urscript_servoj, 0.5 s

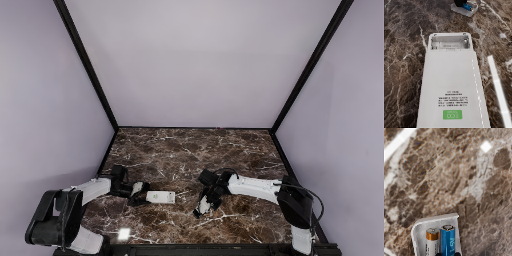R joints 60 118 81 -43 -15 -79, 196 -27 23, -12 30 -95, 70 70 14, 9. L joints -3 89 38 -34 58 85, 224 244 66, 0 -85 -52, -100 0 -1, 54. Camera -88 60 874, 69 -2 -72, -1 -100 3
servoj([1.0533, 2.0517, 1.4121, -0.7433, -0.2585, -1.3822]) # right
rq_move(231) # right
servoj([-0.0470, 1.5507, 0.6673, -0.5914, 1.0122, 1.4760]) # left
rq_move(108) # left

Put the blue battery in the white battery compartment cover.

servoj([1.0525, 2.0480, 1.4159, -0.7468, -0.2596, -1.3827]) # right
rq_move(189) # right
servoj([-0.1374, 1.6823, 0.7945, -0.5852, 1.0175, 1.4690]) # left
rq_move(137) # left
